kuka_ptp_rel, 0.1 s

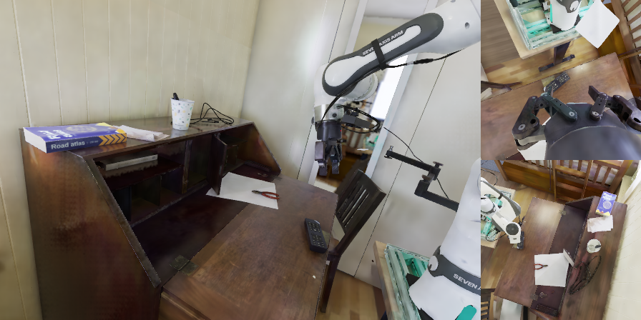R joints -12 -11 -17 -139 1 108 -5, 323 -161 225, -29 23 -93, 40 91 10, 88. Camera 359 601 461, 32 -89 -32, -91 -38 17

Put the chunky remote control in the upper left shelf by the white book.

PTP_REL {A1 -0.75, A2 3.54, A3 -0.66, A4 1.78, A5 2.15, A6 -0.92, A7 0.57}
